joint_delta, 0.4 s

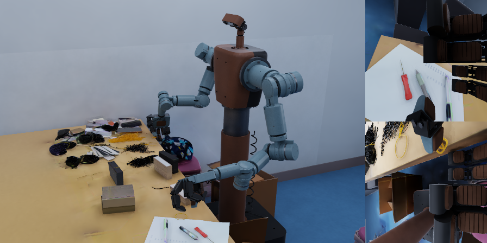R joints 120 -106 -78 -67 135 -95 -92, 354 -347 -6, 22 84 -50, 45 37 82, 27, tips -72 -77 104, -74 -112 111, -52 -124 110, -14 -81 60, 5 -92 53. L joints -82 -76 -123 85 -115 -26 -47, 501 597 106, 2 44 -90, 88 41 22, 47, tips -74 75 107, -79 132 114, -56 144 113, -12 83 61, 8 91 52. Camera 937 1743 893, -32 -88 -34, -94 34 0

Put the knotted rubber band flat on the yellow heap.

R504484440567421496586497t500499499i501502499m500501500r500500500l500500501 L500500500500500500500501t501501499i500499500m500499500r500500500l500500500
